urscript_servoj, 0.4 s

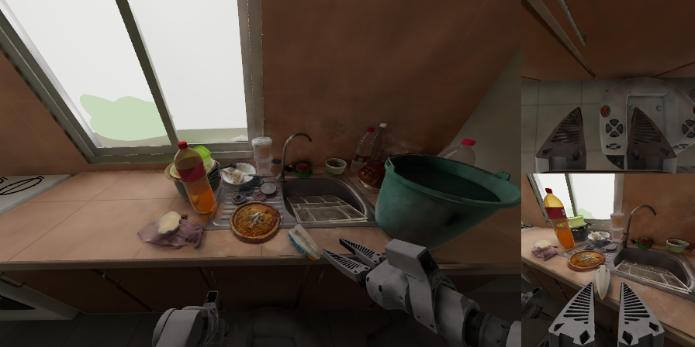R joints -129 -3 31 -173 15 -30 33, 296 -177 124, 77 40 -50, 46 -89 0, 61. L joints 88 0 0 -123 0 75 1, 198 228 -304, 17 0 -98, 0 -100 0, 119. Base. Camera 50 28 556, 84 4 -55, 2 -100 -3
servoj([-2.2592, -0.0504, 0.5437, -3.0111, 0.2673, -0.5231, 0.5758]) # right
rq_move(126) # right
servoj([1.5353, -0.0031, 0.0039, -2.1461, -0.0044, 1.3079, 0.0139]) # left
rq_move(3) # left
set_base([0.000, 0.000, 0.0000])

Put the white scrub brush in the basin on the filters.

rq_move(125) # right
set_base([0.019, 0.007, -0.0029])
